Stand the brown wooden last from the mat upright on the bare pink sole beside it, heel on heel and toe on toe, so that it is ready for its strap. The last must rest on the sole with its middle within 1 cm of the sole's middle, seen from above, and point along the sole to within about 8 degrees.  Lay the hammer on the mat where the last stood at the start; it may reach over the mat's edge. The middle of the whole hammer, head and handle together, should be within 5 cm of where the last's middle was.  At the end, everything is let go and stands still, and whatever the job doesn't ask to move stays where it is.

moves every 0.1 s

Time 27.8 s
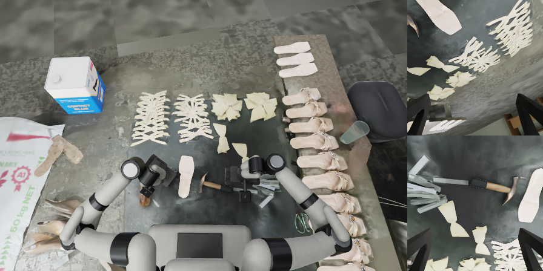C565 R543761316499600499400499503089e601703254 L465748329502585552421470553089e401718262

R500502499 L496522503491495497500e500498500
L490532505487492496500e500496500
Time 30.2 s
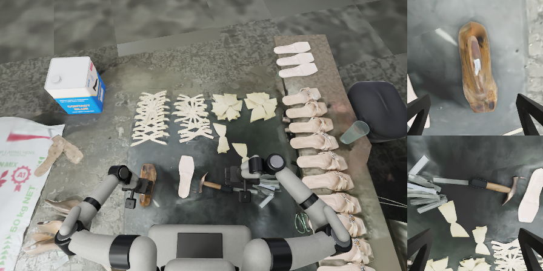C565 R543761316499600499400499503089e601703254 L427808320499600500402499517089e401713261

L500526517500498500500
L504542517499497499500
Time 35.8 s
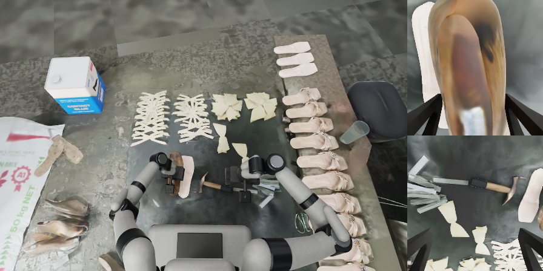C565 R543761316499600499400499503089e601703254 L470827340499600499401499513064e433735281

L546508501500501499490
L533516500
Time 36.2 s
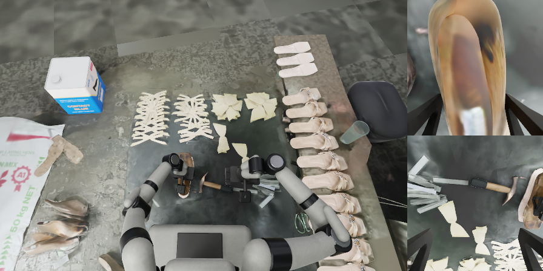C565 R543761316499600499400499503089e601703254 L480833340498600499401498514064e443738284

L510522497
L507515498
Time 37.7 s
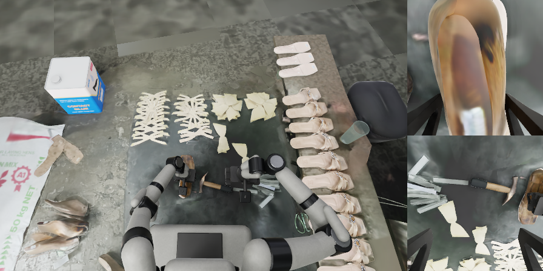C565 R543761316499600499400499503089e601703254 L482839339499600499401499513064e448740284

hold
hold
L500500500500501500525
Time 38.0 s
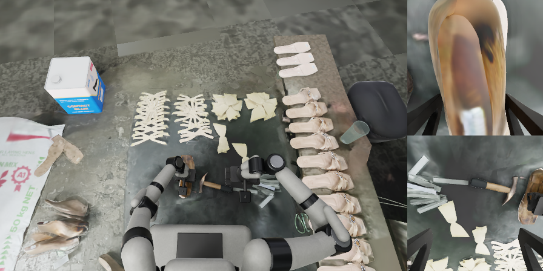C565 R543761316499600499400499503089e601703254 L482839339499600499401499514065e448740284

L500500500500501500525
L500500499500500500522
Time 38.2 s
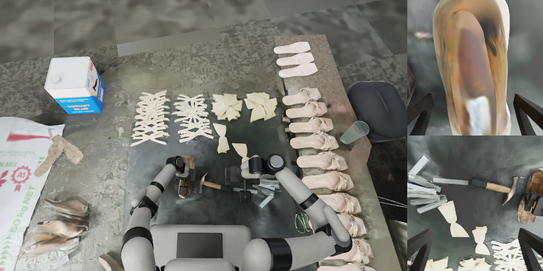C565 R543761316499600499400499503089e601703254 L483839340500600500401500514086e448740284

L498501499
L497501499
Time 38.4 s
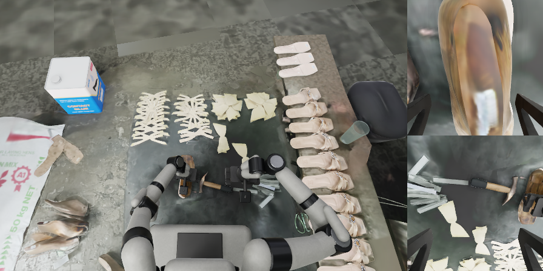C565 R543761316499600499400499503089e601703254 L484838340500600500401500515088e448740284

L497502498
L498501498
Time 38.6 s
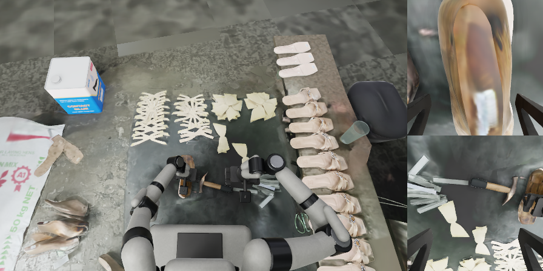C565 R543761316499600499400499503089e601703254 L484838340500600500401500514088e448740284

R507492502 L498486499
R515484504 L497471499
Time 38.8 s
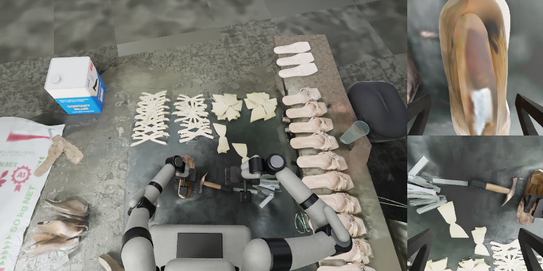C565 R543760315498600498400498502089e601703254 L484835339500600499401500513088e445739283

R524477507 L502451501501495501500
R528473510e499466494 L503440501502489502500
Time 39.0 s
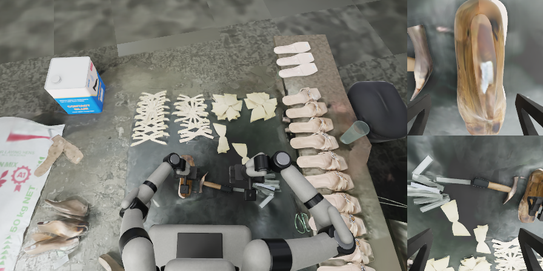C565 R548756316497600498400497503089e601699253 L485824339500600500400500508088e438737282

R522479508e497468495 L513454498503478502500
R515482507 L519473495504469504500
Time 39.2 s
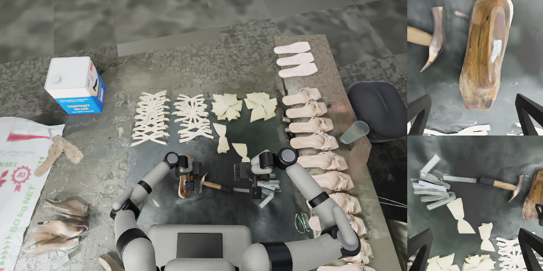C565 R551754317498600498400499503089e601694252 L487815341499600503400499494088e432735281

R507489504 L529493486502466503500
R504496501 L537503482501467502500
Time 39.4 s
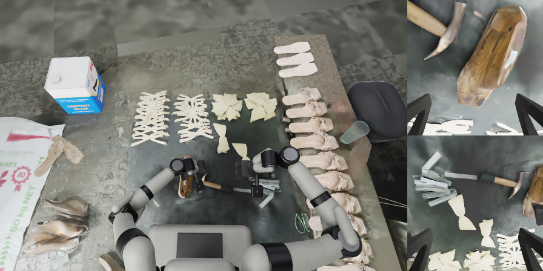C565 R552751318499600499400499503089e601692252 L494813339494600506407497462088e431739278

R503498500 L540509483502466502500
R503498501e497487499 L543509486503467501500
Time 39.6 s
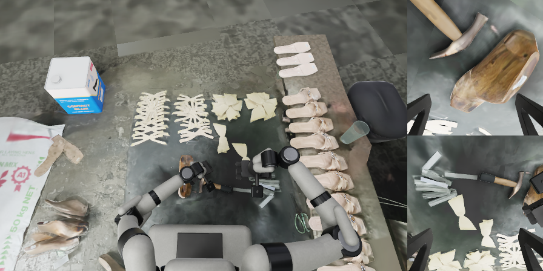C565 R552751317498600498400498503089e600692252 L501815337490599507420496440088e436744276

R503498501e496486499 L543513486503467500500e538517502
R503494504 L541517488503466501500e545511505
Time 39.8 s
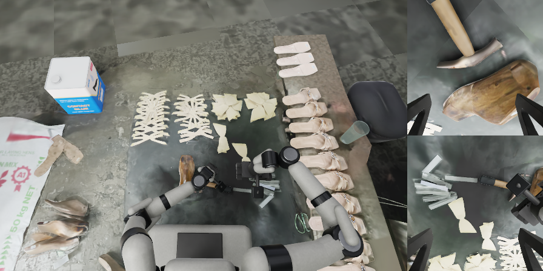C565 R553751318498600498400498504089e600690251 L509818333488599506438497422088e444748276

R501496502 L532518493503469503500
R500502498 L530516495503472501500
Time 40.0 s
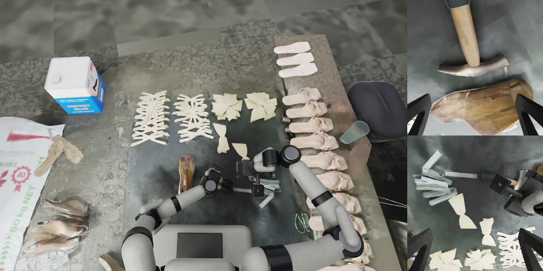C565 R553750318498600499400498504089e600689251 L514822333485599507458500409088e453750276

R500502498 L524516493502481500500
Re496490500 L519515491500488500500
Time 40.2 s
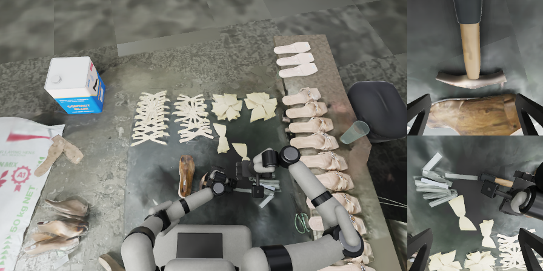C565 R553751317498600498400498503089e600688251 L518825332484599505469500405088e460752275

Re497491500 L511507496501494500500e514496504
R501497503 L505502498e504494505
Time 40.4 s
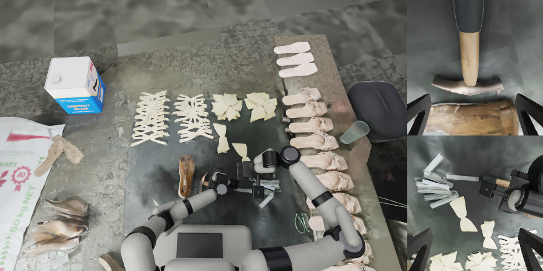C565 R553751318499600499400499504089e599687251 L519827330483598505473500404088e463752275

L502498501
R500503498 L501498502
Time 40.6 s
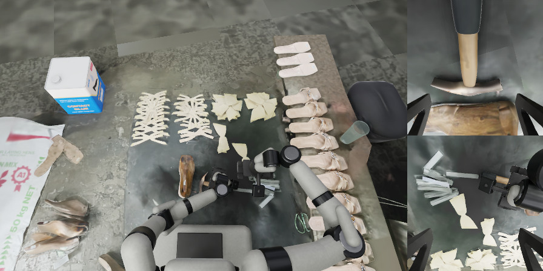C565 R553750318499600500400499504089e599687251 L519827330483598505473500404088e463751275

R500502499 L501499502
L501499501
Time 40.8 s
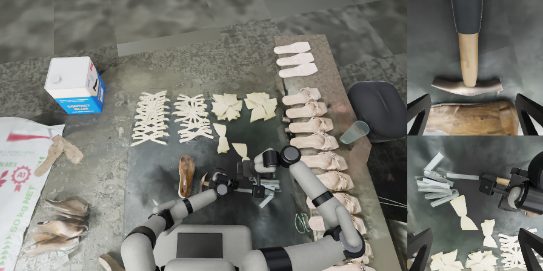C565 R554750318499600499400499504089e599687251 L519827330483598505473500404088e463751275

hold
hold
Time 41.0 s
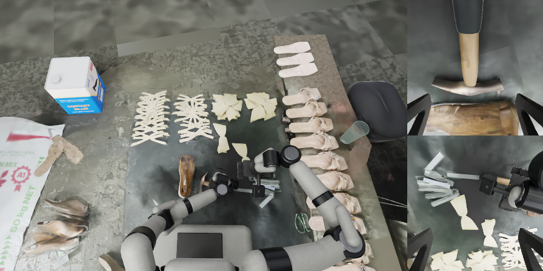C565 R554750318499600499400499504089e599687251 L519827330483598505473500404088e463751275

hold
hold
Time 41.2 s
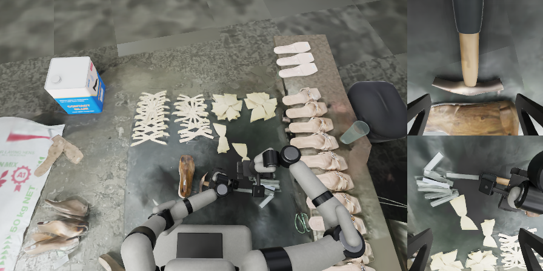C565 R553750318499600499400499504089e599687251 L519827330483598505473500404088e463751275

hold
L498512504500500500471
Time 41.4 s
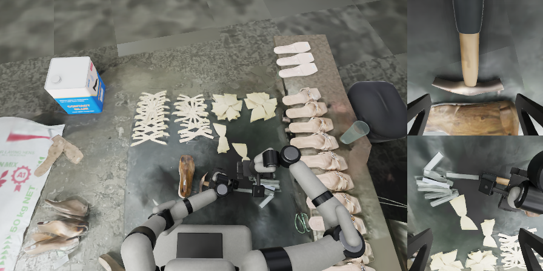C565 R553750318499600499400499504089e599687251 L519827331483598506473501404081e464751275

L496525507500501500471
L493536503498501500484
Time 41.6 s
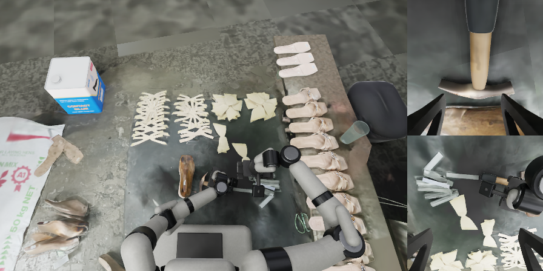C565 R553750318499600499400499504089e599687251 L519830334483598508472503404057e465751275

L495540498
L496534497
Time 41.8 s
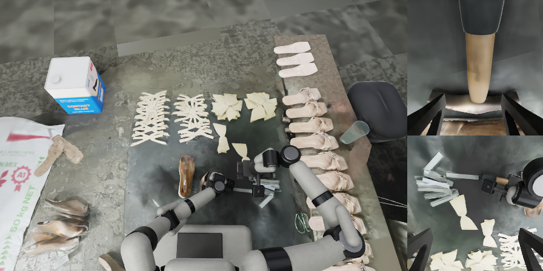C565 R553750318499600499400499504089e599687251 L516840334483598506473501404058e469752274

L501526496
L502517498
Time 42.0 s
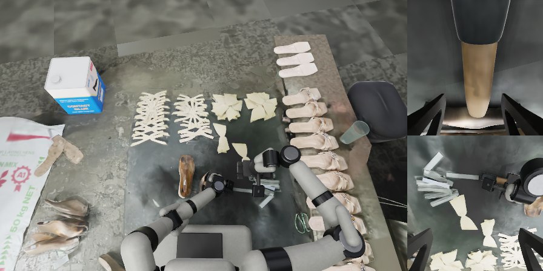C565 R553750318499600499400499504089e599687251 L516844334483598506472501404058e471752274

L502512498
L501507497
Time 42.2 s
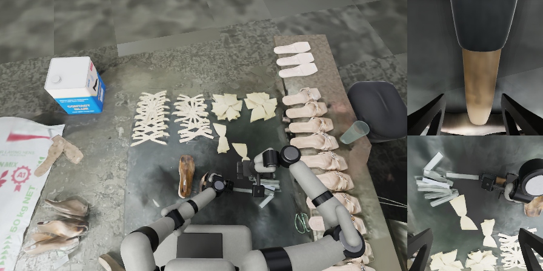C565 R553750318499600499400499504089e599687251 L516846334483598506472501404058e473752274

L500504497
L501502498
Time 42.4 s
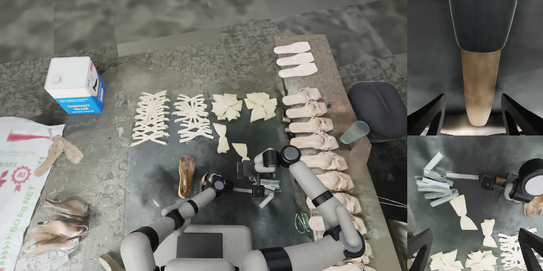C565 R553750318499600499400499504089e599687251 L516846334483598505472501404058e473752274

L501502497
L501502497
L500503497
L500502498
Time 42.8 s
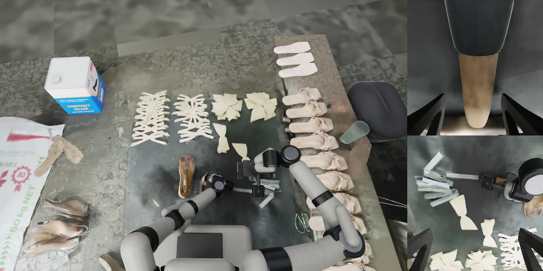C565 R553750318499600499400499504089e599687251 L516847334484599505472500404058e473752274

hold
hold
hold
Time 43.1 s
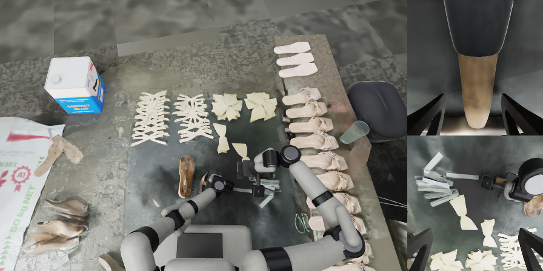C565 R553750318499600499400499504089e599687251 L516847334484599505472500404058e473752274

L500500500500500500460
L500500500500500500460
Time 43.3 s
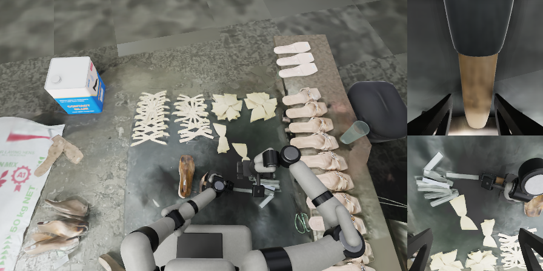C565 R553750318499600499400499504089e599687251 L516847334484599505472500404035e473752274

L500501500500500500460
L500500500500500500475
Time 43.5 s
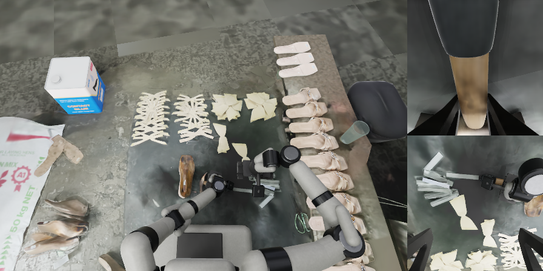C565 R553750318499600499400499504089e599687251 L516847334484599505472500404027e473752274

L499500500500500500474
L500500500500500500474
L500485499
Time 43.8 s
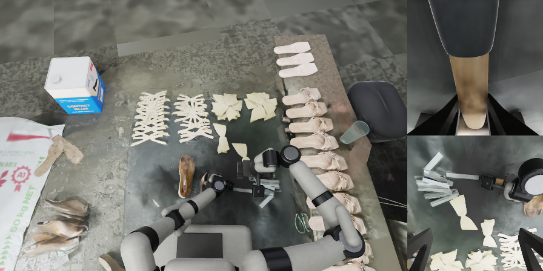C565 R553750318499600499400499504089e599687251 L516846333484599505472500404027e472753274

L499469500
L493466504
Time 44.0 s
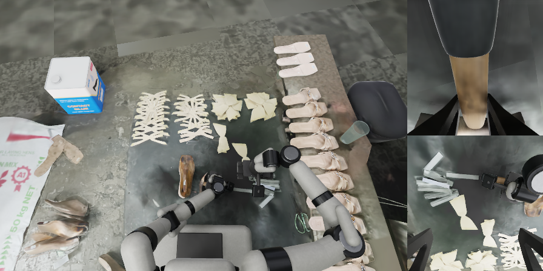C565 R553750318499600499400499504089e599687251 L516841332484599503472499404027e467753274

L487468509
L490482505
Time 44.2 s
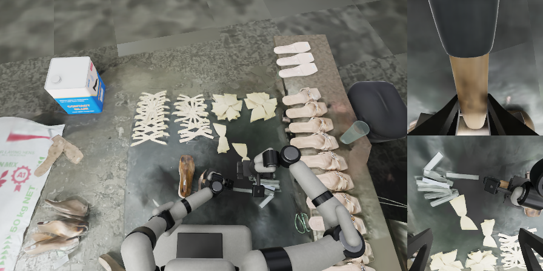C565 R553750318499600499400499504089e599687251 L514835334484599505472500404027e463753274

L495494502
L498499500
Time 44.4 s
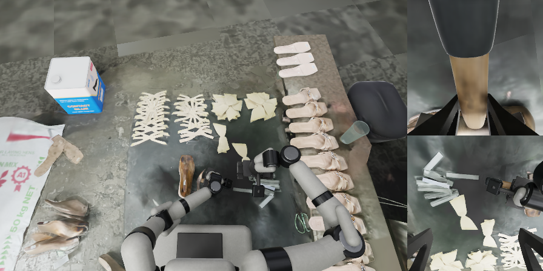C565 R553750318499600499400499504089e599687251 L513835334483598505472500404027e462753275

L500498500
L501497500
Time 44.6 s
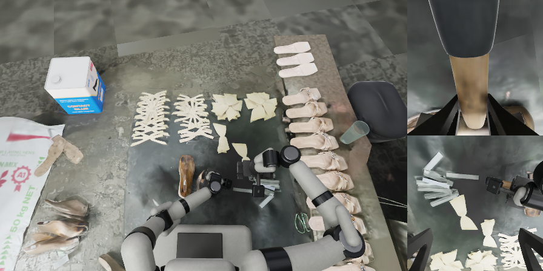C565 R553750318499600499400499504089e599687251 L512835333483598505472500404027e462753275

L501497501
L501497502
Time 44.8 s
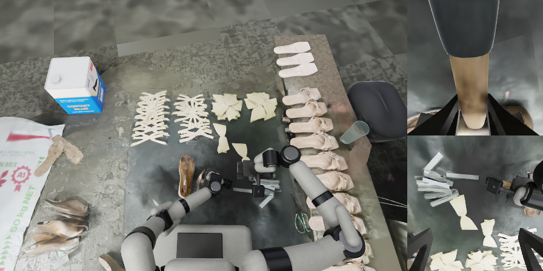C565 R553750318499600499400499504089e599687251 L512835334483598505472500404027e462753275

L501498502
L501498501
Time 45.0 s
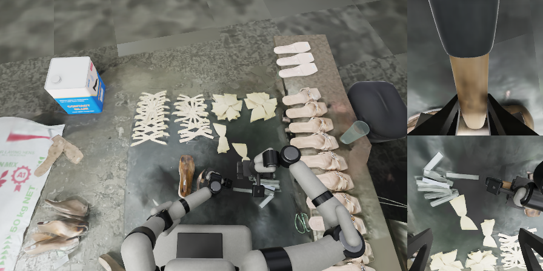C565 R553750318499600499400499504089e599687251 L512835334483598505472500404027e462752275

hold
hold
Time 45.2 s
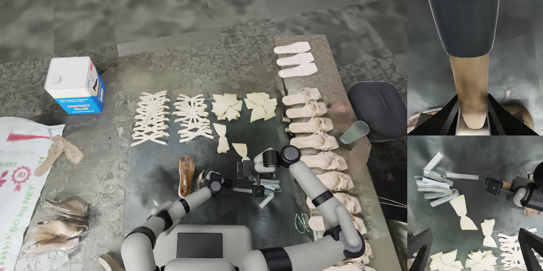C565 R553750318499600499400499504089e599687251 L513835334483598505472500404027e462752275

hold
hold
L492487500500502500490
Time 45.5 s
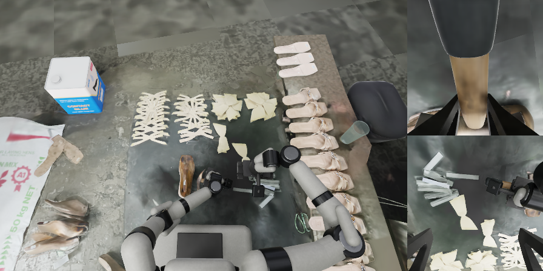C565 R553750318499600499400499504089e599687251 L513834333484599505471500404027e460752275

L483474501500504500490
L467460506502508500490
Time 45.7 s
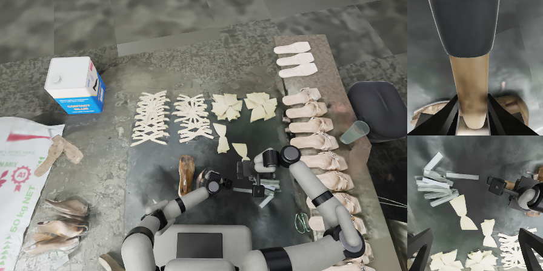C565 R553750318499600499400499504089e599687251 L511827333486599505467500406027e453750276

L452454506501511501490
L441457506501512502490e435460505
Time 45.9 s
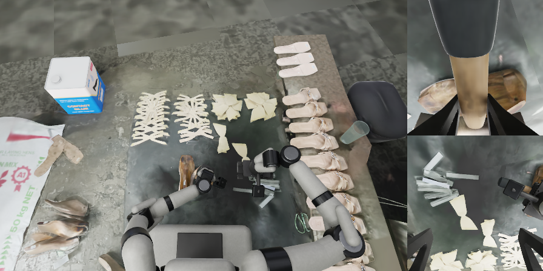C565 R553750318499600499400499504089e599687251 L502817334487599507459501409027e441745277

L437462505501511503490e438454501
L432468507501512503490
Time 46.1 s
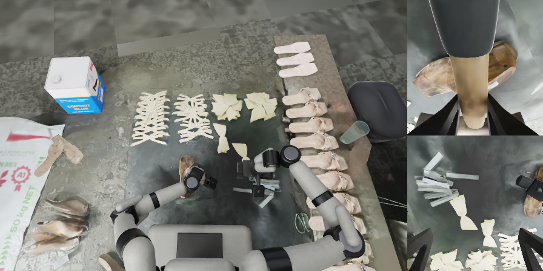C565 R553750318499600499400499504089e599687251 L490810334486599507451499413027e429736277

L431474508501512501490
L427482508502511501490
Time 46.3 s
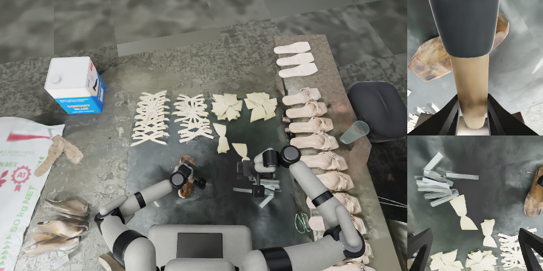C565 R553750318499600499400499504089e599687251 L477805335487599509443500418027e419729273

L425489507502511501490
L426495504500511501490
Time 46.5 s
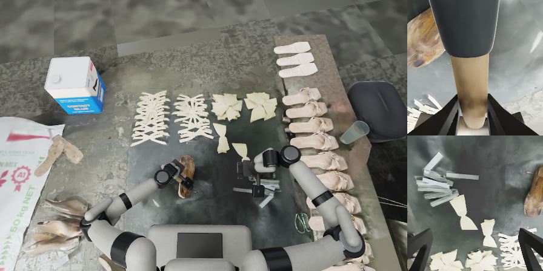C565 R553750318499600499400499504089e599687251 L464804336488599510436500424027e411722269

L425497506501511501490
L425498507501511501490
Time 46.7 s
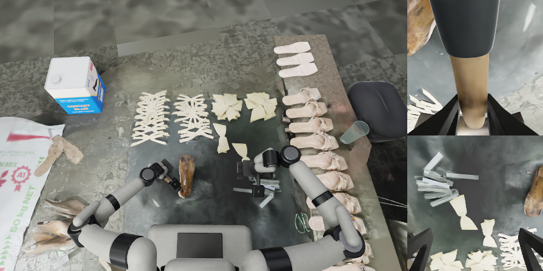C565 R553750318499600499400499504089e599687251 L450804337489599511428500430027e405717265

L425498506501510501490
L428508505501510501490
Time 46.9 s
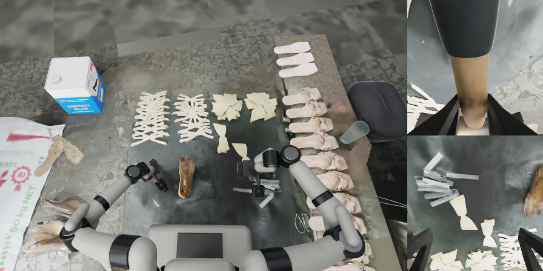C565 R553750318499600499400499504089e599687251 L436804338490599512423500436027e403713262

L433517506501511501490
L457540502500510501490
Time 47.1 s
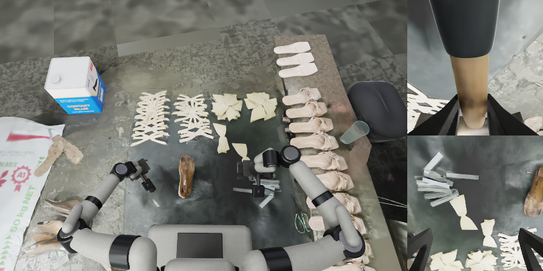C565 R553750318499600499400499504089e599687251 L422808341489598514419499442027e402714262

L482558498499510500490
L505564495498510498490
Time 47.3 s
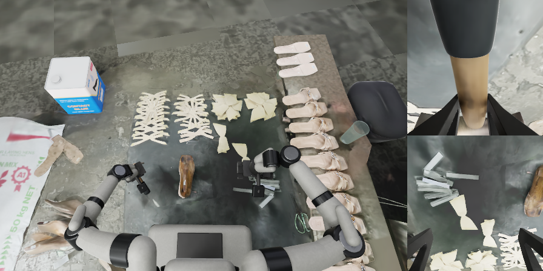C565 R553750318499600499400499504089e599687251 L419821340489598514415498448027e405720264

L510558497499508497490
L504545501500504498490
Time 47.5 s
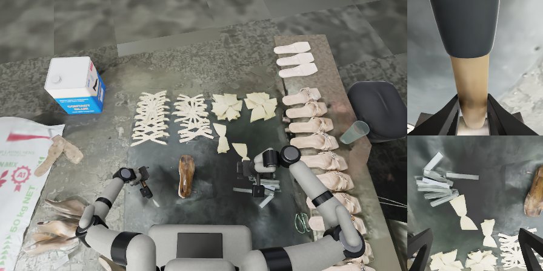C565 R553750318499600499400499504089e599687251 L421832340491599514412499453027e410728266

L501538502
L501531500
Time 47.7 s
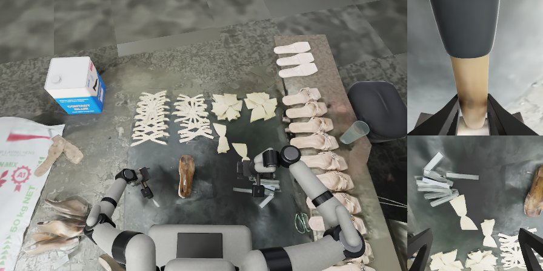C565 R553750318499600499400499504089e599687251 L420838340491599515412499453027e414733268

L501528498
L502520498
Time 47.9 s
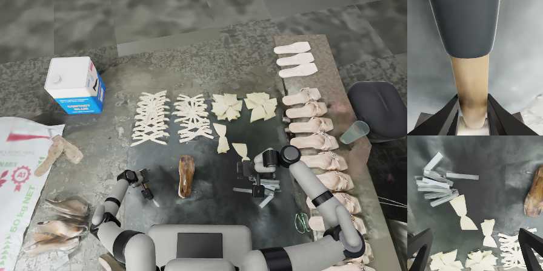C565 R553750318499600499400499504089e599687251 L420843340491599514412499453027e417736269

L503514499
L501507499
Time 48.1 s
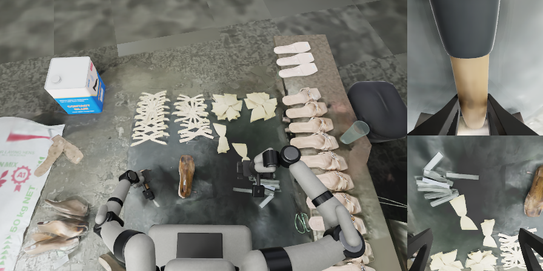C565 R553750318499600499400499504089e599687251 L422845340492599515411500453027e419737270

L498503499
L498501498
